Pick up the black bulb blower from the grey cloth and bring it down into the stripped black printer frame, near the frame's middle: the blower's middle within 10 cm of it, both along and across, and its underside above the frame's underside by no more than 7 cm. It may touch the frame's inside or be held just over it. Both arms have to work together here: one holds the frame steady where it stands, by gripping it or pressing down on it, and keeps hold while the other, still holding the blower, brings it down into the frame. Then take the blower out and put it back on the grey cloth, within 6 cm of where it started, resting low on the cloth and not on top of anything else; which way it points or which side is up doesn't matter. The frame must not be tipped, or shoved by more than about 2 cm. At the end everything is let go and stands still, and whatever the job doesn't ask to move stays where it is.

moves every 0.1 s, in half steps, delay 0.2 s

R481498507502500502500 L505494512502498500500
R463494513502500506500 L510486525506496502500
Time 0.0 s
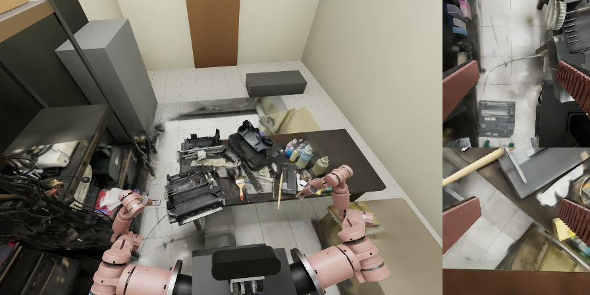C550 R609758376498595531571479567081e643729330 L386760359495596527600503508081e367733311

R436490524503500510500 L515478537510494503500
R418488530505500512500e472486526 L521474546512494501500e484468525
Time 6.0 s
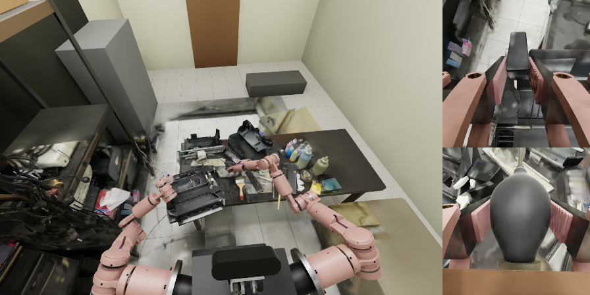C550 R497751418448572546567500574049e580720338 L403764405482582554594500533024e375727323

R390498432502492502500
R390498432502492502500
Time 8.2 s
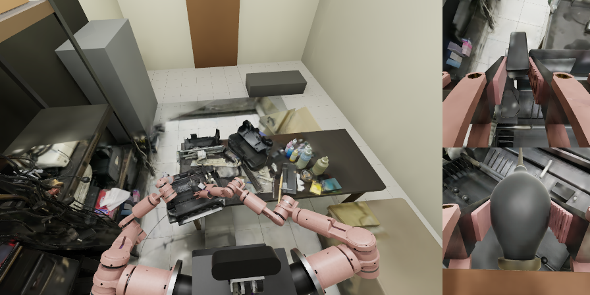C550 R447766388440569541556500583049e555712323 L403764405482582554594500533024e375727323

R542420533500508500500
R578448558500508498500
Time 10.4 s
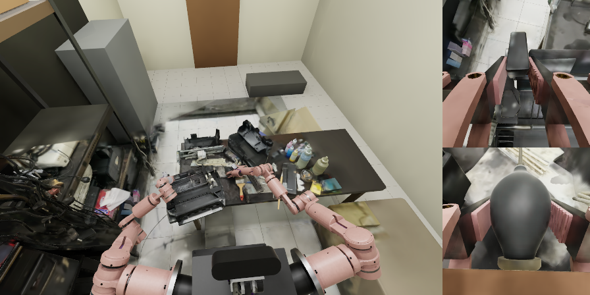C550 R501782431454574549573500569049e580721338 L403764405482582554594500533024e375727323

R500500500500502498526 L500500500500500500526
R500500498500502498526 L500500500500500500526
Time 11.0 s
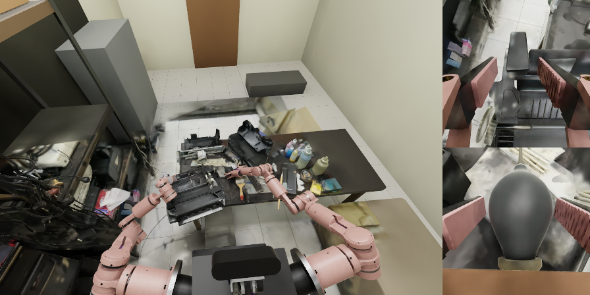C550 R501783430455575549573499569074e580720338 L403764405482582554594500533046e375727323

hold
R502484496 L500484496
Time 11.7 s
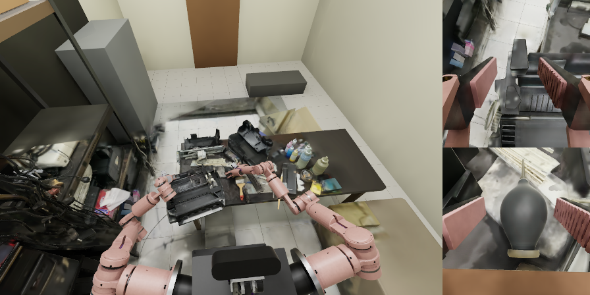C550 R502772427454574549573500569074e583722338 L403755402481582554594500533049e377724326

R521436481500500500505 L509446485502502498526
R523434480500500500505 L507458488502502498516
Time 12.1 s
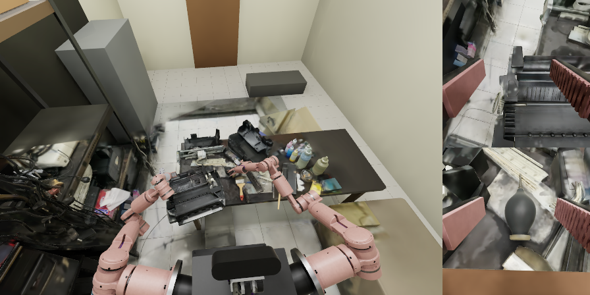C550 R507759423455575548573500569077e587722340 L404744398482582554595500532078e379719330

R508480495
R502494500
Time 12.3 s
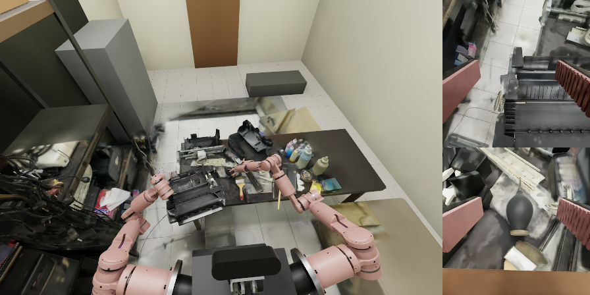C550 R508755422454574549573499569079e588722340 L405743398482582554595500532079e380719331

hold
hold
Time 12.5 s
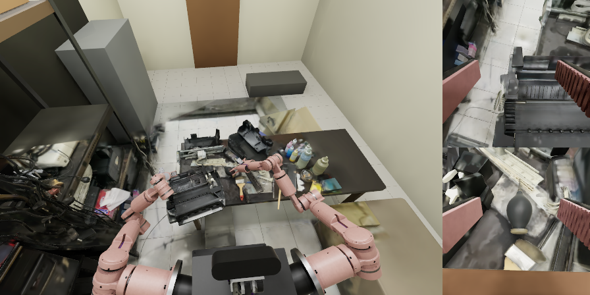C550 R509755421454574549573499569079e588722341 L405743398482582554595500532079e380719331

hold
hold
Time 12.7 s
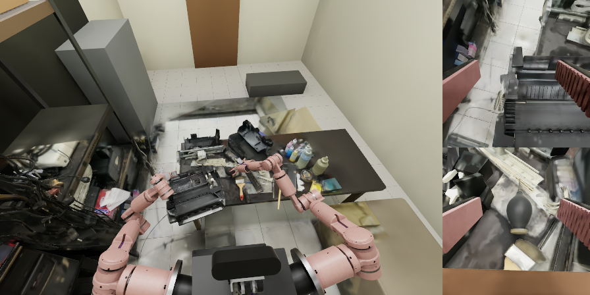C550 R509755421454574549573499569079e588722341 L405743398482582554595500533079e380719331

hold
hold
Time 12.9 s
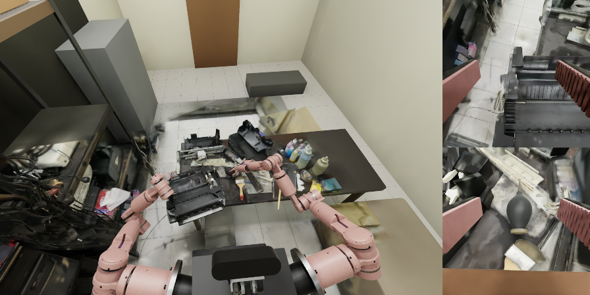C550 R509754421454574549573499569079e588722341 L405743398482582554595500533079e380719331

hold
hold
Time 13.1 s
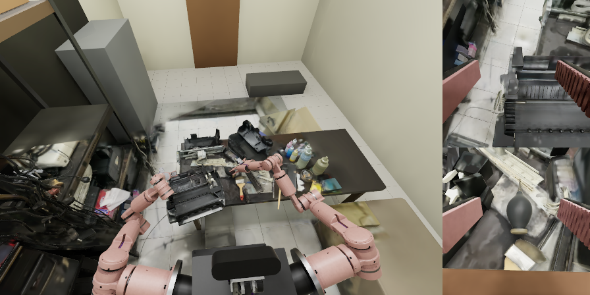C550 R509754421454574549573499569079e588722341 L405743398482582554595500533079e380719331

hold
hold
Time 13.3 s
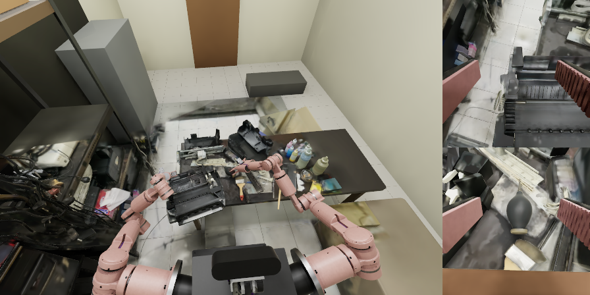C550 R509754421454574549573499569079e588722341 L405743398482582554595500533079e380719331

hold
hold
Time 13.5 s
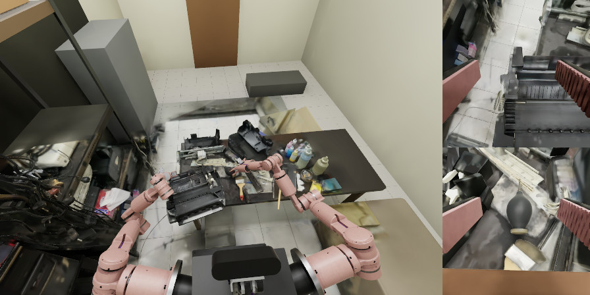C550 R509754421454574549573499569079e588722341 L405743398482582554595500533079e380719331

done
